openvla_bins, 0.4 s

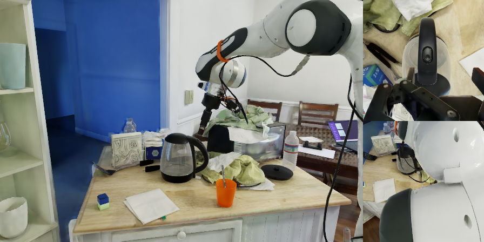R 84 45 1019, -29 92 28, -18 24 -95, 88. Camera 507, 2 -97 -23

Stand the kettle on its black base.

127 126 138 128 124 130 255
